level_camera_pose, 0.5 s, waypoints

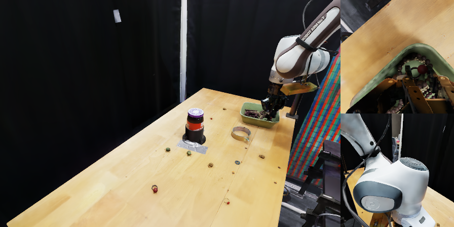R 474 422 712, 2 100 -2, -96 2 -27, 27. Camera 484, 0 50 87, 100 1 0
R619605428502600498404502473027

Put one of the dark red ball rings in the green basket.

R618609431500600500404500472000
